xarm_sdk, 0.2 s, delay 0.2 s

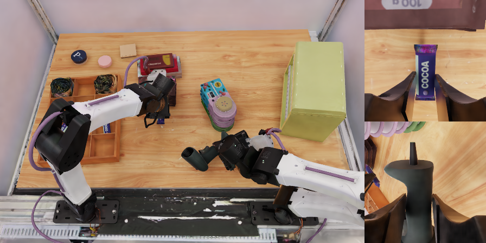R 186 -114 82, 70 16 -70, -58 -44 -68, 35. L 330 84 59, 54 -3 -84, 0 -100 4, 25. Camera -187 -27 936, 48 3 -88, 1 -100 -3
right.set_servo_cartesian([186.2, -114.1, 82.4, -135.9, -12.7, -64.7])
right.set_gripper_position(339)
left.set_servo_cartesian([330.3, 84.5, 58.6, 177.3, -32.4, 1.5])
left.set_gripper_position(240)

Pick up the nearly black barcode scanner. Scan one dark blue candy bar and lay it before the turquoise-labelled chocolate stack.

right.set_servo_cartesian([186.2, -114.2, 82.3, -135.9, -12.7, -64.7])
right.set_gripper_position(0)
left.set_servo_cartesian([329.7, 95.3, 38.7, 180.1, -32.3, 1.5])
left.set_gripper_position(133)
